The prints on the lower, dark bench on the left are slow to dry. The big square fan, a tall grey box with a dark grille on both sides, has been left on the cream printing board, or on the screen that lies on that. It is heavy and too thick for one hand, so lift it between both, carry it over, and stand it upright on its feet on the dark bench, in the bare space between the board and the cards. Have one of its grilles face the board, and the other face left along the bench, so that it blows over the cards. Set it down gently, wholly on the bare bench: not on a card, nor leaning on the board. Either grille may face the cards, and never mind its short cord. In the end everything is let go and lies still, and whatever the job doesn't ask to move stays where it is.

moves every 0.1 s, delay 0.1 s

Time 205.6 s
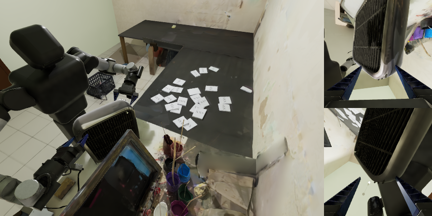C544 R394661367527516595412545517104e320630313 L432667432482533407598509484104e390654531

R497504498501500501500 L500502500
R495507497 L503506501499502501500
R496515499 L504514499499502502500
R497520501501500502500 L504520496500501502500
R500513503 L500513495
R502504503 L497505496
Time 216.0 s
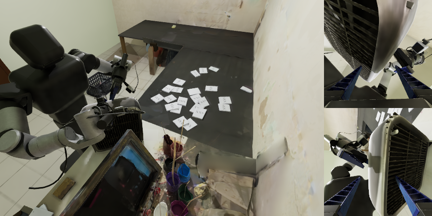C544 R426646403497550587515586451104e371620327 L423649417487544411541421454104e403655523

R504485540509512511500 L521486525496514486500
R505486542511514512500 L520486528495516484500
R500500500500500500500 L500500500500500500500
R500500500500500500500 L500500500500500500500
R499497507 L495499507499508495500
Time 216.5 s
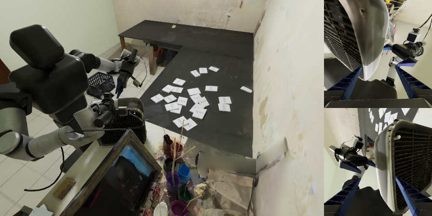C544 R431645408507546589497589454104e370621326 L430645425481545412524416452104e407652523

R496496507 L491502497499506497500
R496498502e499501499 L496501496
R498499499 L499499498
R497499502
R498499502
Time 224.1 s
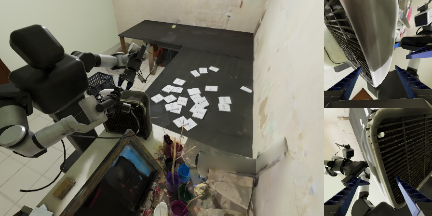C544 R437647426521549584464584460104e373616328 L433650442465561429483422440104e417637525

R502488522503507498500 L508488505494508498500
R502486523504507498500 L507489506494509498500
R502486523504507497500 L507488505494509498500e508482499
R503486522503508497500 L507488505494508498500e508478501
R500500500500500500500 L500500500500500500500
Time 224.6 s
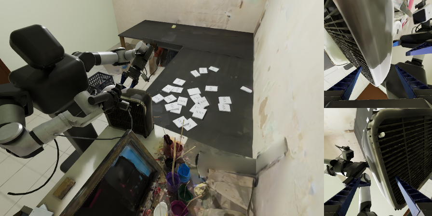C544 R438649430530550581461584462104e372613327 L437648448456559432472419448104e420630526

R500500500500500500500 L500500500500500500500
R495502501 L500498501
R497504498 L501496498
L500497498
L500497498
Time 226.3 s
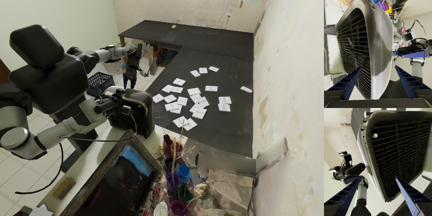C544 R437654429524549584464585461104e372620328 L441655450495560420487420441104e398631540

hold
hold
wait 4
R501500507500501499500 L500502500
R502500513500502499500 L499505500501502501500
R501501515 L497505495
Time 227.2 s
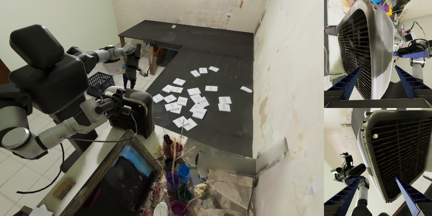C544 R438654431525548584463585462104e373620329 L441656451494561421486421440104e396631541

R502501512 L497503490
R502499508 L497500492
R501497504501500499500 L496499495
R501495504 L495497495498501500500
R501493505 L495495494497501501500
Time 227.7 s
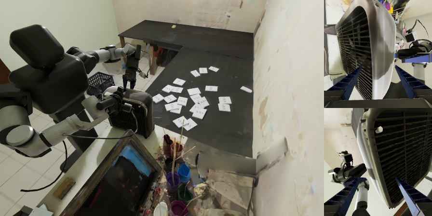C544 R438655434525548584463585462104e375620330 L440657449494561421486421440104e398631540

R501491506502500499500 L495494493497501501500
R502489506503500498500 L496493493497501500500
R502487506503500498500 L496491493497501500500
R502486506503500498500 L496489493497501500500
R502484506 L496487493497502500500
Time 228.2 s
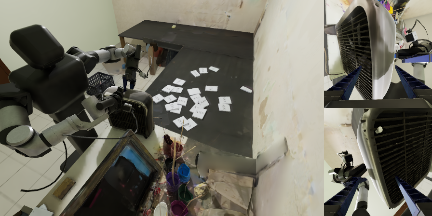C544 R438654434525548584463585462104e375620330 L440657449494561421487421440104e397631540

R502482506 L496486493497502500500
R502482506 L497486493496501500500
R501482507 L497487493496500500500
R501484507 L498489493497500500500
R501485507 L497491493497501500500
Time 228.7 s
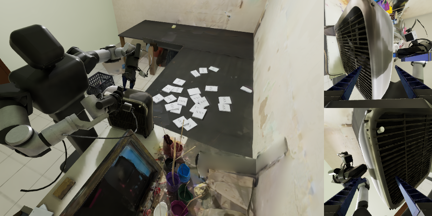C544 R439653434526548584463585462104e375619330 L440655449494561421487421440104e398630540

R501486507 L497491493497501500500
R501486507 L497491493497501500500
R501486507 L497492493497501500500
R501487507 L497492493496501500500
R501487507 L497492493496501500500
R501486507 L497492493497501500500
R501486507 L497492493497501500500
R501486507 L497492493497501500500
R501487507 L497492493497501500500
R501487507 L497492493497501500500
R501486507 L497492493496501500500
R501485509 L497490494496501500500
R502483510 L498488495497501500500
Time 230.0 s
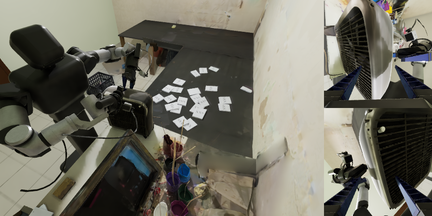C544 R439652434526548584463585462104e375619330 L440654449493561421486421440104e398630540

R503482513503501498500 L500487498497502500500
R505482516503502499500 L501487501496502499500
R506484520503502498500 L504488504496503499500
R507486522503502498500 L505489506496503500500
R507487523503502498500 L506490507497503500500
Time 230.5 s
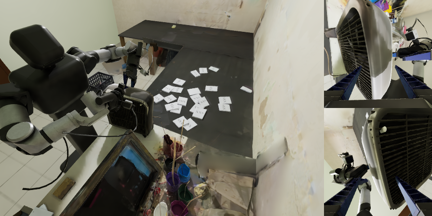C544 R441651438528548583462585464104e377616332 L442653453491561422484421440104e399629540

R508487524503503498500 L506491509497504499500
R510486525503503498500 L507491509496504499500
R509486525502503497500 L507491509496504500500
R510485525503503497500 L507491509496504500500
R509485525503503497500 L506490509497504500500
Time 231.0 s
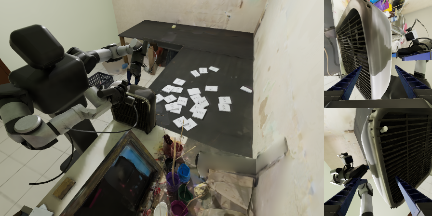C544 R445651447533548581460585465104e382613338 L447653462487562422479422441104e402627539

R510485525503503498500 L507491509497504500500
R510484524503503497500 L507490509496504499500
R511485524504503497500 L507491509496503499500e505484501
R510484524503502497500 L506491509496503500500e505481501
R510484524503501497500 L505492509497502500500
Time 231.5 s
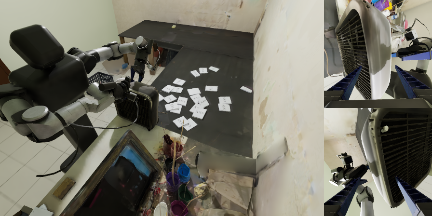C544 R448651456537549579458585468104e386609345 L452652470485562423475422443104e405623539

R510484522503500497500e508502516 L504492508497502500500
R511484519504500497500e507504513 L504491505497501499500
R509484517504501498500 L503491503497501499500e501487501
R507484514504501498500 L501492500497502499500e500485502
R505484512504500497500 L500493499497501500500
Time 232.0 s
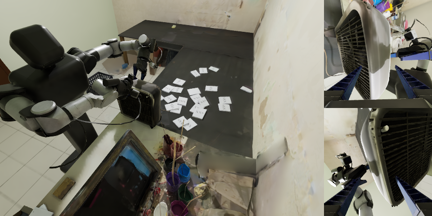C544 R451651462537549579458585467104e389609350 L455652476485562423474422442104e406618539

R505484509504500498500 L498494496497501501500
R504484507504500498500 L497493494497501501500
R503484507503501498500 L496492493497502500500
R503485507503501498500 L496492493496502500500
R502485507504500497500e500500501 L496492493496502500500
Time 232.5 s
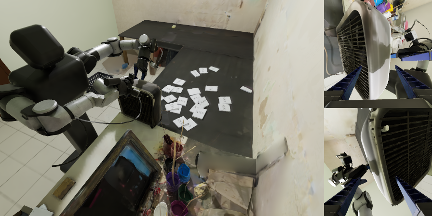C544 R452651463537549579458584467104e390609352 L455653477485562423475422442104e406616539

R503484507504500497500 L497492493497501500500
R503485506504500498500 L496492493497501500500
R503485506503500498500 L496492493497502500500
R503485507503500498500 L496492493497502500500
R503485507503500498500 L497492493497502500500
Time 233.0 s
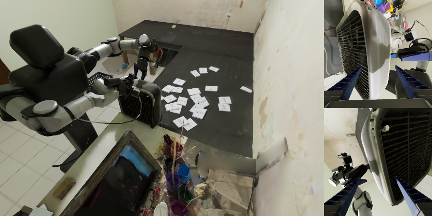C544 R452651463537549579458585467104e390609351 L455653477485562423475422442104e406616539

R502485507504500497500 L497492493497502500500
R502485507504500497500 L496492493497502500500
R502485507504500498500 L496492493496502500500
R502485506504501498500 L496492493496502500500
R502485506503501498500 L496492493497502500500
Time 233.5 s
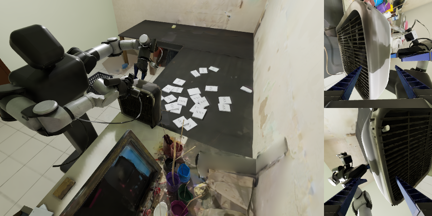C544 R452651463537548579458585468104e390610351 L455653477485562423475422443104e406616539

R502485507503500498500 L497492493497502500500
R503485507503500498500 L497492493497502500500
R503485507503500498500 L497492493497502500500
R502485507504500498500 L496492493497502499500
R502485506504500497500 L496492493497502499500
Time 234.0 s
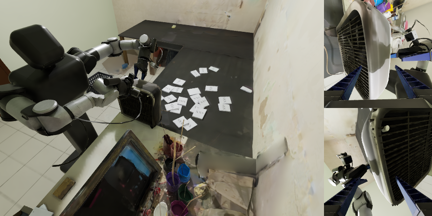C544 R452651463537549579458585467104e390609352 L455653477485562423475422442104e406616539

R502485506503500498500 L496492493496501500500
R502485507503500498500 L497492493496501500500
R503485507503500498500 L497492493497502500500
R503485507504500498500 L497492493497502500500
R502485506504500498500 L497492493497502500500
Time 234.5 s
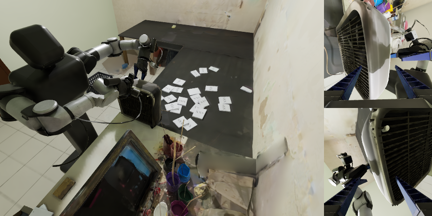C544 R452651463537549579458585467104e390609352 L455653477485562423475422442104e406617539

R502485506503500498500 L497492493497502500500
R502485507503500498500 L497492493497502500500
R502485507503501498500 L496492493497501500500
R502485506503501498500 L496492493497501500500
R502485506503500497500 L497492493496502499500
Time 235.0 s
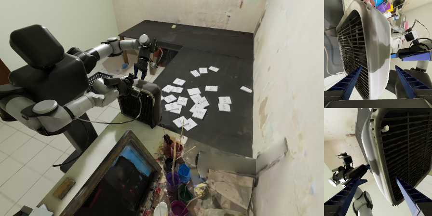C544 R452651463537549579458584467104e390609352 L455653477485562423475422442104e406616539

R503485506504500497500 L497492493496502499500
R503486507504500497500 L497492493497502500500
R503486506504500498500 L497492493497502500500
R503486506503500498500 L497492493497502500500
R503486506503500498500 L497492493497501500500
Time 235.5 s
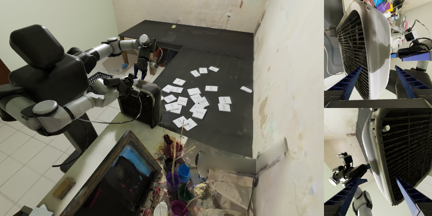C544 R452650463537548579458585468104e390609351 L455653477485562423475422443104e406616539

R502486507503500498500 L497492493497501500500
R502486507503501498500 L496492493497502500500
R502486506503501498500 L496492493497502500500
R502486507503500497500 L497492493497502500500
R502486507504500498500 L497492493497502500500
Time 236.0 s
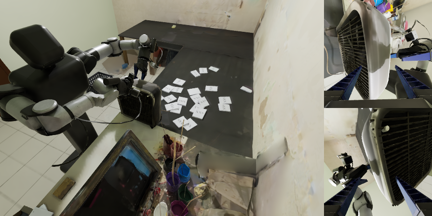C544 R452650463537549579458585468104e390609351 L455653477485562423475422442104e406616539

R502486506504500498500 L497492493497502499500
R502486506504500498500 L496492493496502499500
R502486507503500498500 L496492493496502500500
R502486507503500498500 L497492492497502500500
R502486507503500498500 L497492492497502500500
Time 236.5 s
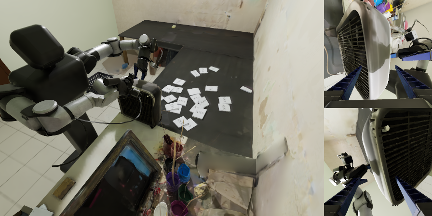C544 R452650463537548579458585468104e390609351 L455653477485562423475422443104e406617539

R502486507503500498500 L497492493497501500500
R502486507503500498500 L496492493497501500500
R502486507503500498500 L496492493497502500500
R502486506503500498500 L496492493497502500500
R502486506503500498500 L496492492497502500500
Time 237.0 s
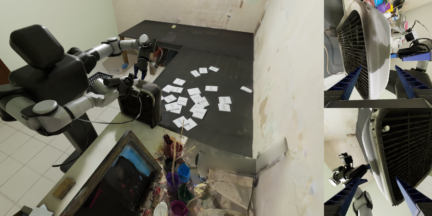C544 R452650463537548579458585468104e390609351 L455653477485562423475422442104e406616539

R501491505 L497495494497502500500
R500495503501500499500 L497499495498501500500
R500498501 L497500496499501501500
R499501500500500500500 L497502498500500501500e498491502
R499505499 L497506498e497491502
R499508499 L497509498
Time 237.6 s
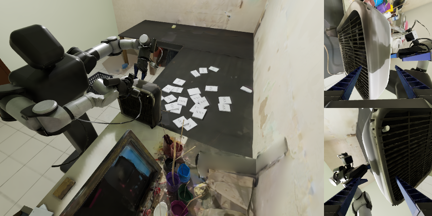C544 R452650463538548579458585468104e390609351 L456653477486562423475422442104e406615540

R499512499 L497512498
R500500500 L500500500500500500500
R500500500 L500500500
L501499498
L499503498
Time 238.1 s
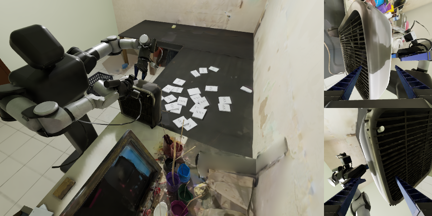C544 R451653463537548579458585468104e390610351 L456654477486563423475423442104e406614540

hold
hold
R501497499500501500500 L499501500499502501500
R501494500499503500500 L499500500498504501500
R501493502 L498499499498503501500
R500495505500499498500 L498499497
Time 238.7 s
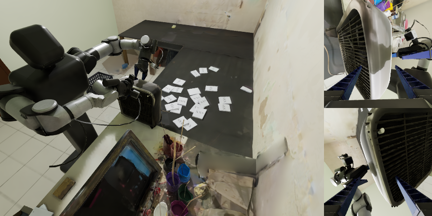C544 R452651463540549578457585469104e390608351 L456654478483561423473422444104e407614539

R501497504 L497498496e499490501
R500496503 L496497495e499489501
R500494503502500499500 L496496494498502501500
R500492504 L495494493497502501500
R500492504 L495495493497502501500
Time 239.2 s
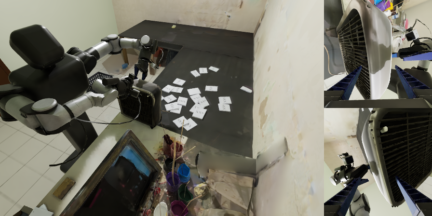C544 R452651463539548578458585469104e390607351 L456654477483562423473422443104e407611539

R500493504 L495495494497502501500
R500493504 L495495494497502501500
R500493505 L496495494
R500493505 L496495494
R500493504 L495495494
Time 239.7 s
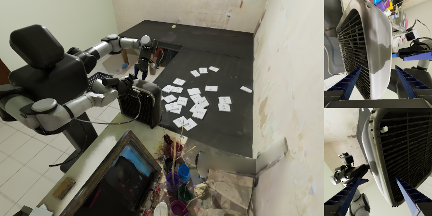C544 R452651463539548578458585469104e390607351 L456654477483561423473422444104e407612539

R500493505 L495495494
R500493505 L495495494
R500493505 L495495494
R500493505 L495495494
R500493505 L495495494
R500493504 L495495494
R500493505 L495495494
R501490505 L495493493497501500500
R501487506503500499500 L495492492497502500500
R501486507503500498500 L495491492497502500500
R501485507503500498500 L495490492496502500500
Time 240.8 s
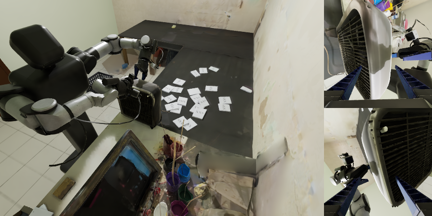C544 R452651463539549578457585469104e390607351 L456654477484561423473422443104e407611539

R502483507503500498500 L496489492496502500500
R502481507504500498500 L496487491496502500500e501490499
R502479508504500498500 L496484492496502500500e501487499
R503477509504500498500 L497483494497502500500
R504475513504500497500 L499484498497502500500
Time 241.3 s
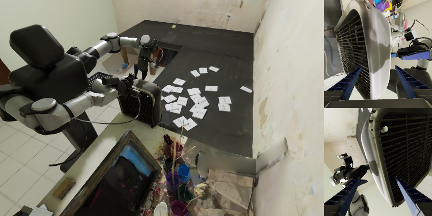C544 R452650463539549578457585468104e390607352 L455652477483561423473422444104e407608539

R506475516504500497500 L501483500496502500500
R508477520504499498500 L504485504496501500500
R509479522504499498500 L505486506496501500500
R510481524504500498500 L506488508496501499500
R510482524504499498500 L506489509496501499500e507492495
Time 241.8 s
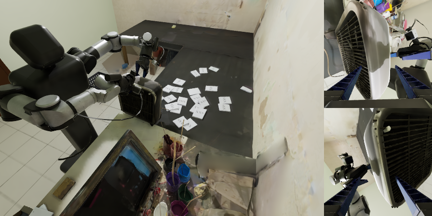C544 R455648468539549578458585468104e392607357 L458650483483561423474422444104e409607538

R510483525504499498500 L507490509497501500500e509493494
R510483524504500499500 L507491508497501500500
R509486522504500499500 L505493506496501499500
R508486520504500498500 L505495505496501499500
R506490517504500499500 L503499502497502500500
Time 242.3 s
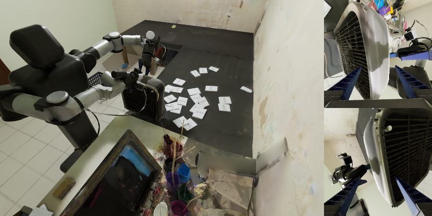C544 R459649477538549578459585467104e394610367 L462651491485561422474422444104e413607535

R505494515504500499500 L502502499496502500500
R504498513505500499500 L501506497496502499500e503503498
R503501511505500499500 L499508495496502499500e502501499
R502503509504501499500 L499510493497501500500
R502505509504501499500 L499512491496501500500
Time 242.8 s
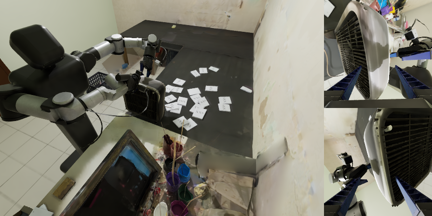C544 R460656479537549579458585467104e395616371 L464658493485561422474422444104e415611533

R501506509504500499500 L497514492496502500500
R501505509504501499500 L497513492496502500500
R502501509505501499500 L498508491496502500500
R502498509505500498500 L497505491497502501500
R502495509504501499500 L498502491497502500500
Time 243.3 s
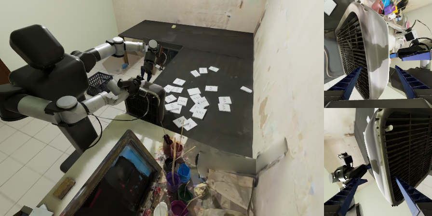C544 R460666479537549579459585467104e394621372 L463668493485561422475422443104e416615533

R502492509504501499500e501499504 L499500491496502499500
R502491509504500498500 L498499491496502500500
R501491509504500499500 L497499491496502500500e503498498
R501492507503501499500 L497498492497502500500e503496498
R500494506 L496499493498502502500
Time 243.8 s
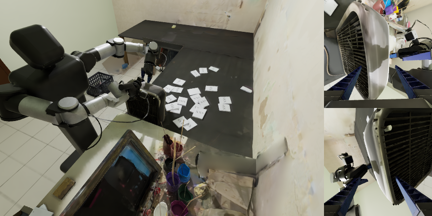C544 R461667479538548579458585468104e394623372 L464670494486561422474422443104e416615533

R499497504501499499500 L495500494498502502500
R498501502500499500500 L495502496499501502500
R499500502 L495502496
R499499503 L495502496
R499499503 L495502496
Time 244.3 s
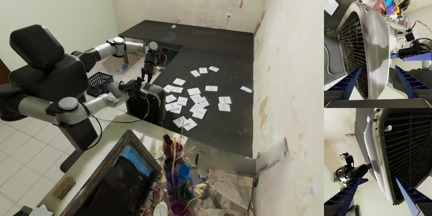C544 R461667479538548579459585468104e394623372 L464670494486562422475422443104e416615532

R499499503 L495502496
R498499503 L495502496
R498499503 L495502496
R498499503 L495502496
R498499503 L495502496
R498499503 L495502496
R498499503 L495502496
R498499503 L495502496
R498499503 L495502496
R498499503 L495502496
R499500500 L497501499
R499500496499500500500 L499501502500501501500
R497497493 L501497505
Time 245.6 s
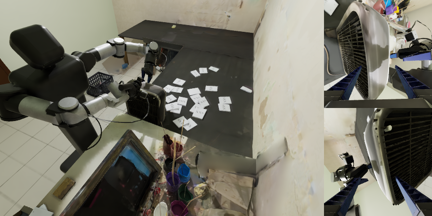C544 R461668479538548579458585468104e394622371 L464670494485561422475422443104e417615532

R496494491 L502493507
R493488486 L505483507
R490482481 L504475507
R489478478 L505469507
R487478478 L504467507
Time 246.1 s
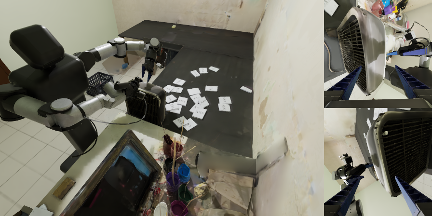C544 R457661470538548579458585468104e393617362 L466661497485561422475421444104e420612529

R490482482 L502474506
R492485487 L501481505
R495492494 L501490503
R498496499 L501497503
R498499501 L500501502
